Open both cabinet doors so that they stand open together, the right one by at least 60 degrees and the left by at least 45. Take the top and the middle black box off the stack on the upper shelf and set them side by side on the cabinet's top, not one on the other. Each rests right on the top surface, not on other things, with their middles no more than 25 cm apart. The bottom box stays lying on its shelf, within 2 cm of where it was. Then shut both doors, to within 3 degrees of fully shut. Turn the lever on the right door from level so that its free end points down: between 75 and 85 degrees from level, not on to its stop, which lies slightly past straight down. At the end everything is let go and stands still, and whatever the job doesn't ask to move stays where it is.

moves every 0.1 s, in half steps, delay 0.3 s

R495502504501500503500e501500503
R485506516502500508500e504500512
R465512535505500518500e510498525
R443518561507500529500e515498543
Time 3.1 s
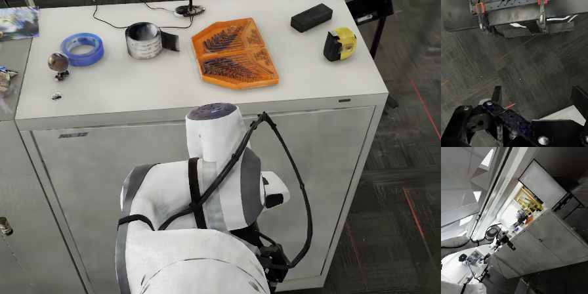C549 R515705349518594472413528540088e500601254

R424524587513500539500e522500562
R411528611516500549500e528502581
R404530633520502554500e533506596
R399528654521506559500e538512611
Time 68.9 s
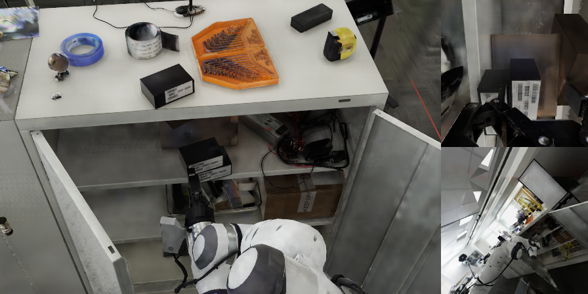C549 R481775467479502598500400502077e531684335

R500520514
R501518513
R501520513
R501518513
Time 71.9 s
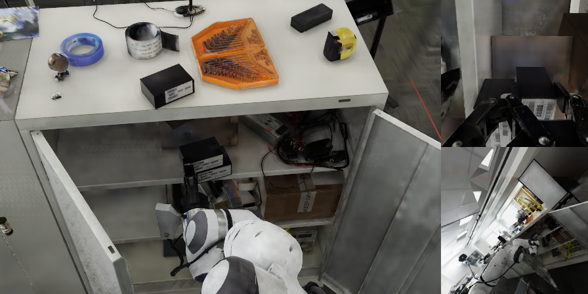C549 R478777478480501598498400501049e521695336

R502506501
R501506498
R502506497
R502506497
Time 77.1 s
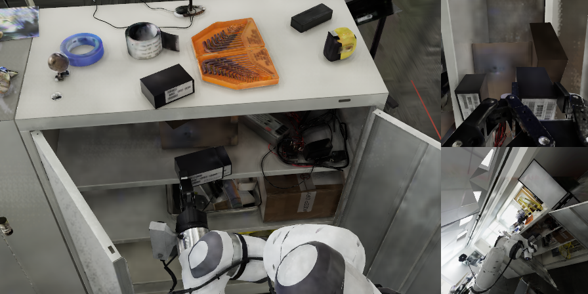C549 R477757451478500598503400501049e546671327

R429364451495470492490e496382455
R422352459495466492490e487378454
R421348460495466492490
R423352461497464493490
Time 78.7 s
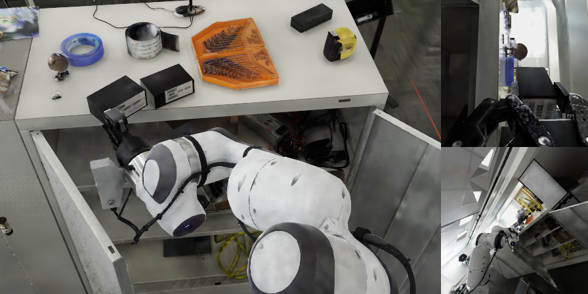C549 R437701450442502581499400501049e535642322

R479516539
R487520530
R491524525
R493522522
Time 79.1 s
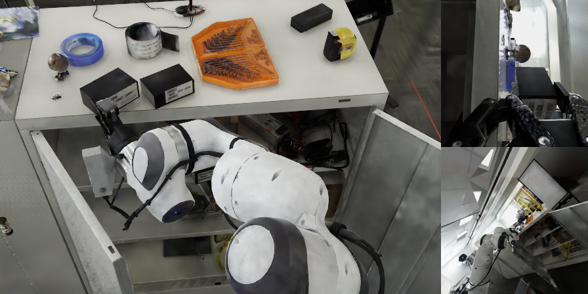C549 R431703459442502581499400501049e528648328

R492520516
R494514513
R495514508
R498516506
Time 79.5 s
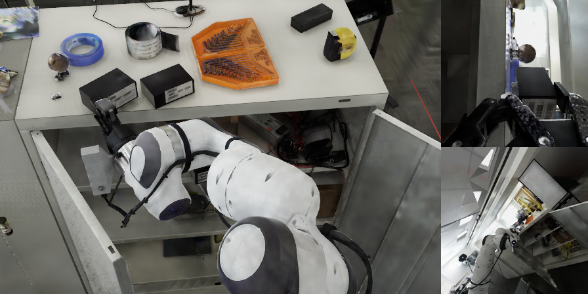C549 R430706462442502582499400502049e526652330

R498516503
R498512503
R498508503
R499508502
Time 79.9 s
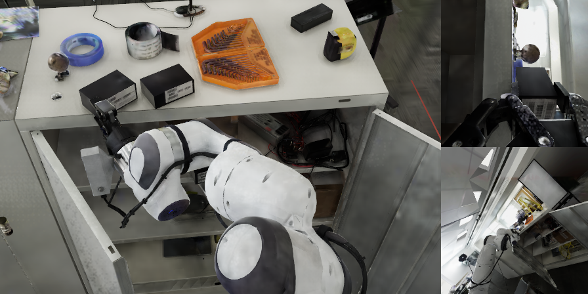C549 R429708463442502582499400502049e525654331

R499506502
R500506500
R500506500
R500506500
R498506499
R498506499
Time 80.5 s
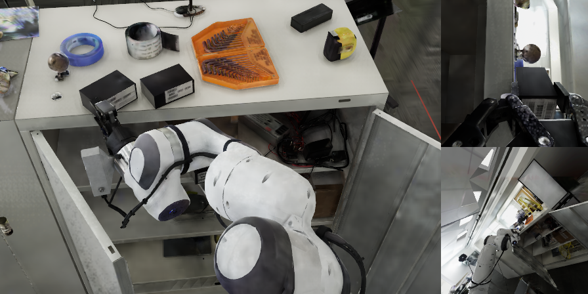C549 R429708463442502582499400501049e524654331

R499506497
R501506496
R501506496
R501506496
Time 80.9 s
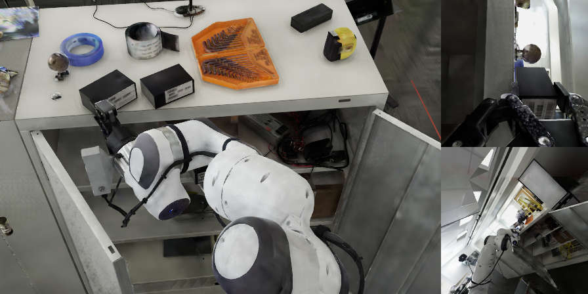C549 R429708464442502581499400501049e524655331

R501506496498500499515
R501506496498500499515
R501506496498500499515
R501498498500500500509
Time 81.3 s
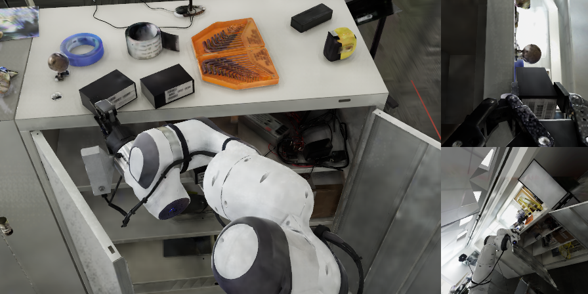C549 R429708464442502581499400501049e524655331

R500486500
R500484500
R500484500
R500486500
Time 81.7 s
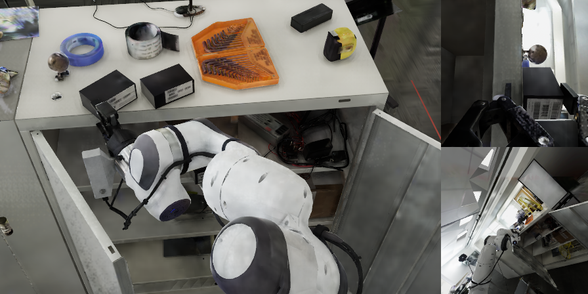C549 R429711463442504581498400504064e523655332

R500490500
R500494500
hold
R516500482492502495500
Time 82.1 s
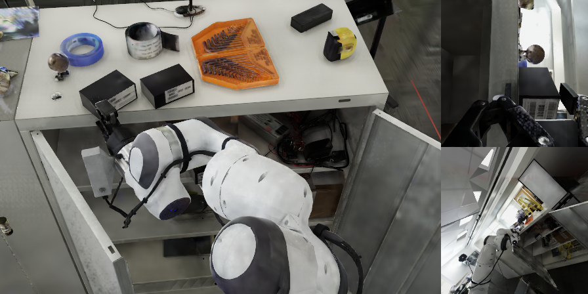C549 R429710463442504581498400503064e523654331

R531500463483502489500
R543498445476504482500
R552494431474502478500
R540492443482500481500
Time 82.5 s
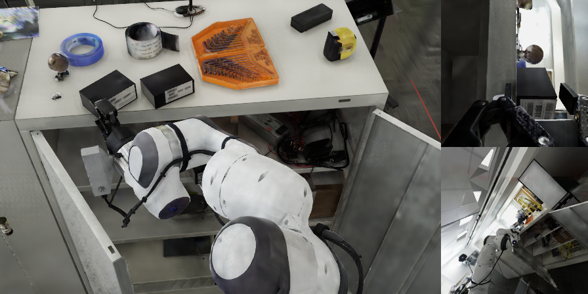C549 R429709463442505581498400505064e524653331

R526496457490500486500e498442467
R513502473497500491460e494464480
R505510482497500493460
R503510488498500496460
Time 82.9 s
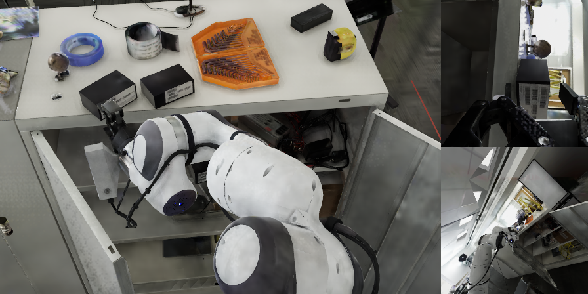C549 R435708457444518581491402516064e525645327

R503508492498500499460
R501504496498500499460
R499500497500500500469
R498496499500500500479
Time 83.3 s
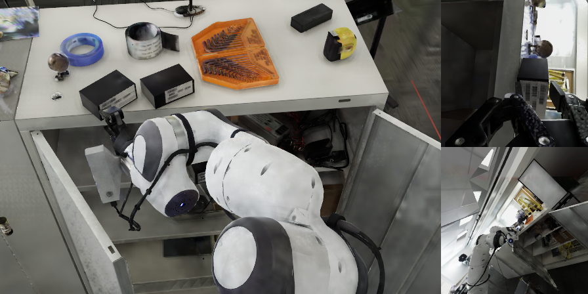C549 R436708454445521581489402517036e525641325

R497496501500500500488
R497496501
hold
hold
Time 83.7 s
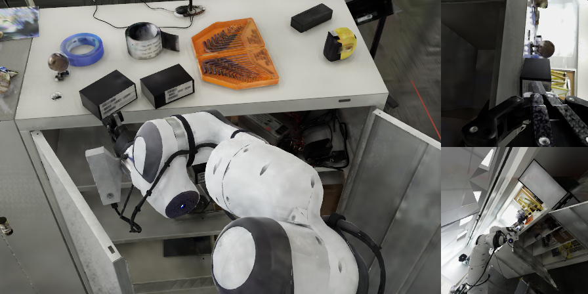C549 R436709454445521581488402518002e525641325

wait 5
R498500518
R495500533
R494498549
R492500559
R490506563e468550534
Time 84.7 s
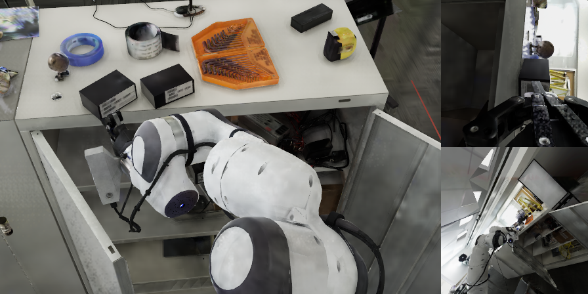C549 R436708454445521581488402517000e524641325

R494512561e468552534
R494518556
R496520543
R499520538
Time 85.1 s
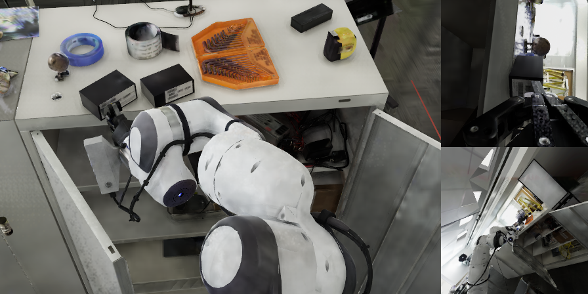C549 R435706459445520581488402517000e522642326

R503522535
R503522535
R503522535
R502522537
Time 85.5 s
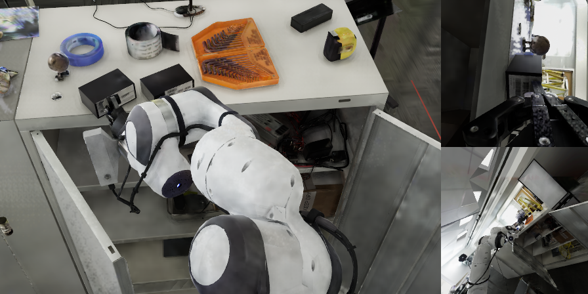C549 R434705464445520581488402516000e518645328

R502522533
R502522525
R504524519
R506524516
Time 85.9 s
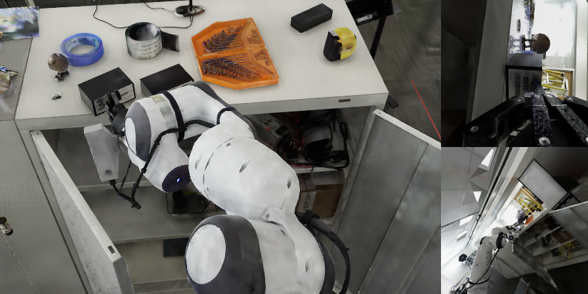C549 R434705466445520581488402516000e517648330

R507524514
R506522513
R504520512
R503516509
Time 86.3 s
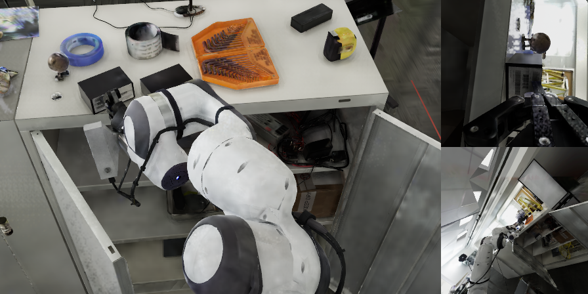C549 R433705468445520581488402516000e516649331

R501510506
R501504503
hold
R499494497
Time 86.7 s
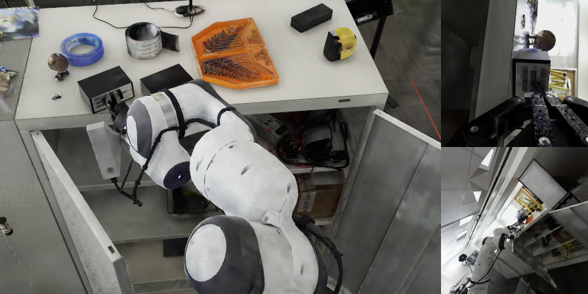C549 R434708470445521581488402518000e516652332

R498494496
R498496496
R501498496
R501498496
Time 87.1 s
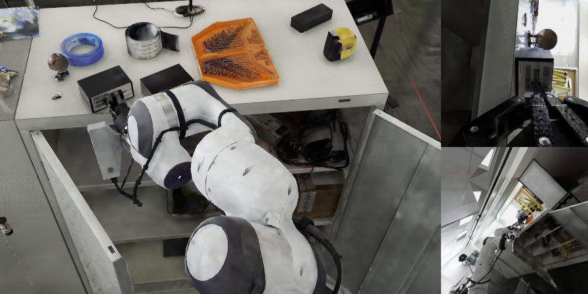C549 R434708470445521581489402518000e516654332

R501498496
R495496492e501490496
R478490479501496498500e497478491
R454480458502490497500e491460485
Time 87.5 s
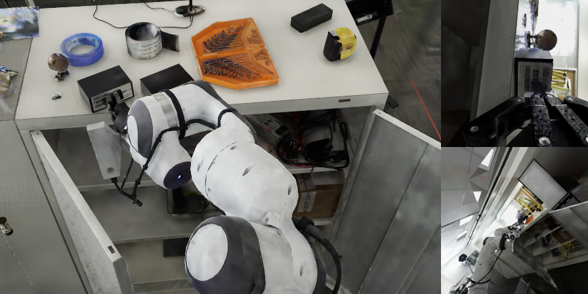C549 R434708470445521581488402518000e516654332

R427472429502484497500e484436473
R408466399503480495500e477410459
R402464372503476495500e472386441
R408470349503474492500e467368423
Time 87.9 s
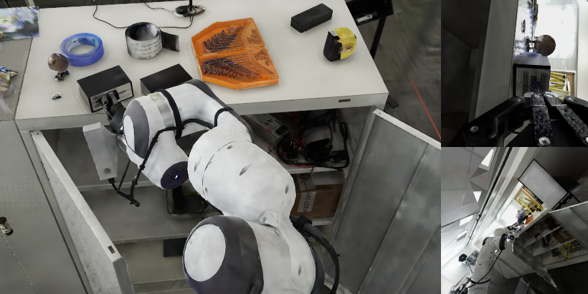C549 R430707468443521579487402517000e515652332

R426480328499476490500e463354404
R451490312498476489500e461348384
R480500300495480490500e460346364
R510508294494484491500e459348344
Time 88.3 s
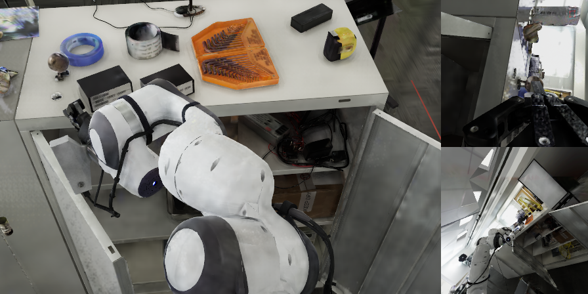C549 R415703455435522573482403513000e511643328

R540512292494488491500e460356328
R567512295492492495500e461368312
R587510301491498496500e464382302
R600506310491502499500e466400296
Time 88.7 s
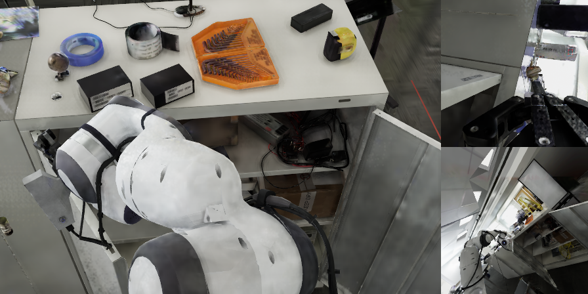C549 R405704427428528563473404512000e504624313

R607500319491504503500e472418295
R606496330493506507500e477436301
R597490344492506512500e487454312
R588488362494508513500e492468330
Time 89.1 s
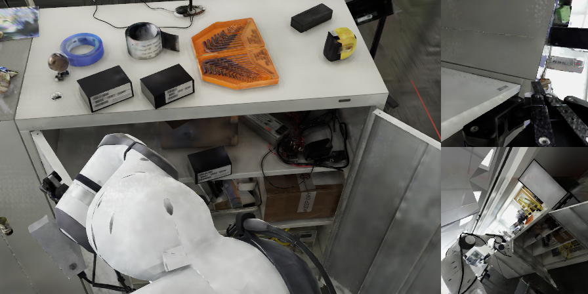C549 R415708403428536560467407516000e500610291

R578490381496508514500e494480352
R564490406497506512500e495490380
R540490431500504512500e497494410
R519488453500502512500e498498441
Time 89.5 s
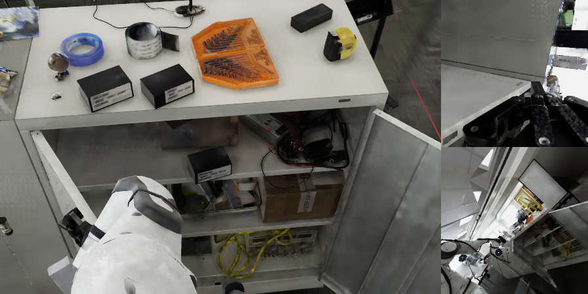C549 R428710384430538561469407521000e498603270

R504490469501500510500
R495490478501500510500
R494492484499498509500
R493494486499498509500
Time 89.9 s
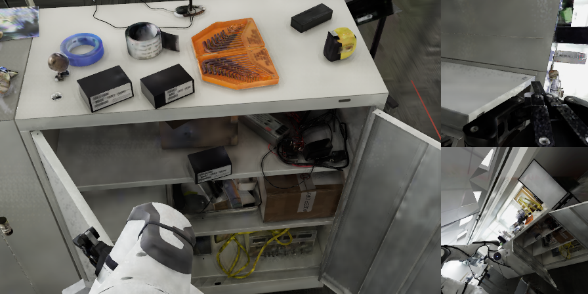C549 R436709375431537562471407523000e497602259

R493494486499498509500
R494496487500498507500
R498496489
R499496494
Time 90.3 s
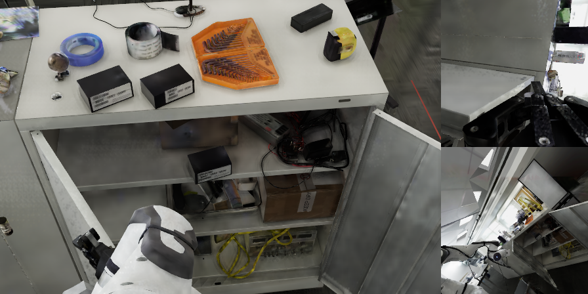C549 R436709375431536562472407523000e497602257

hold
hold
hold
hold
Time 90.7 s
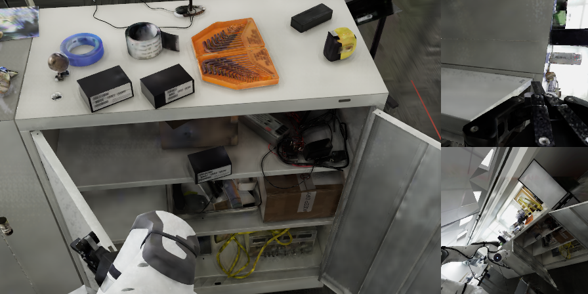C549 R435709373429534562474406523000e497602256

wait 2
R501532503
R502562504
R502578504
R503598509
R506606516
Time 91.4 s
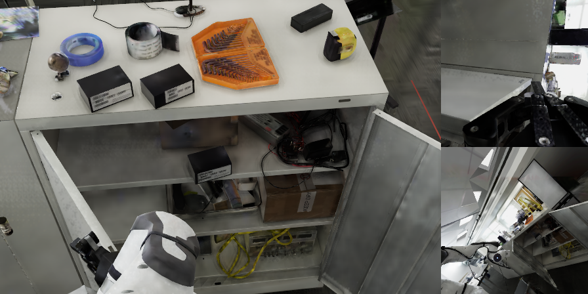C549 R435709373429534562475406523000e497602257

R507600519
R516594527
R522588536
R530566546
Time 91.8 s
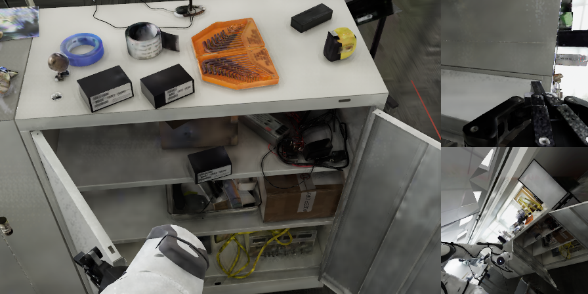C549 R435718371429534561475406523000e498602265

R532548550
R535532549
R534520546
R543514552
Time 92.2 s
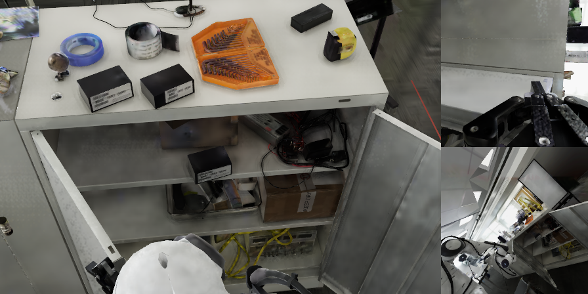C549 R439730373429534562476406524000e501605279

R551512557
R564510570
R571510578
R562512574
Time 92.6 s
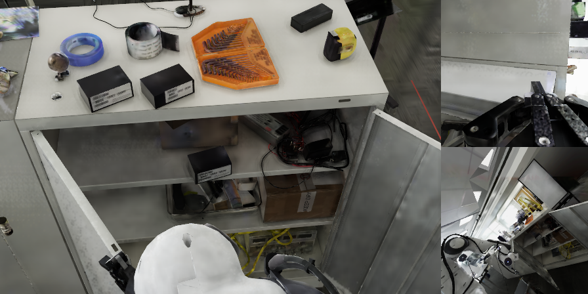C549 R444732377430534562475406523000e503606284

R559514577
R557516580
R560516584
R545518570
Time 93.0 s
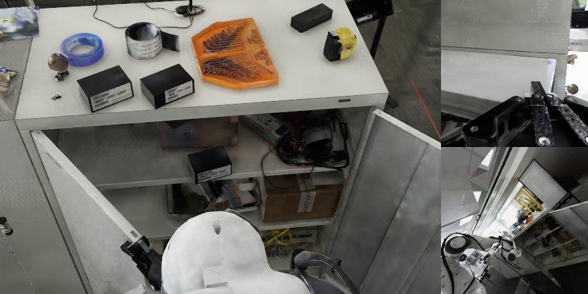C549 R453731386430534563474406522000e506607287

R546520573
R546520580
R553520590
R546520576
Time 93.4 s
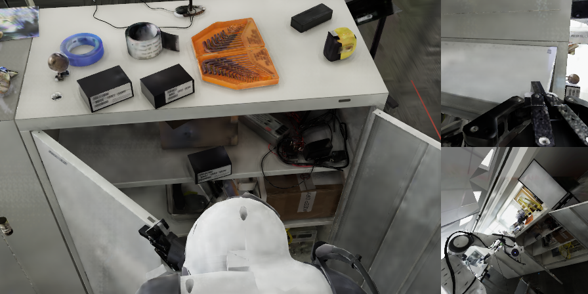C549 R462731396430533563475406522000e510609293

R547522581
R546524587
R549524597
R541526580
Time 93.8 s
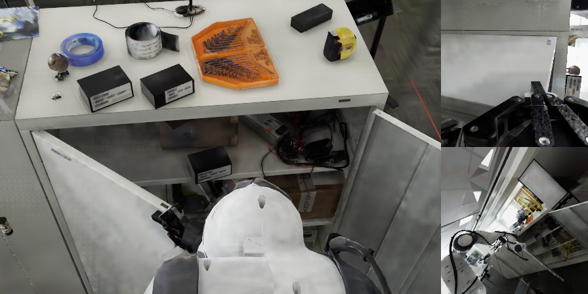C549 R468730405429533563475405522000e513612298

R542528585
R542530592496500495500
R547530603496500495500
R540530586496502495500
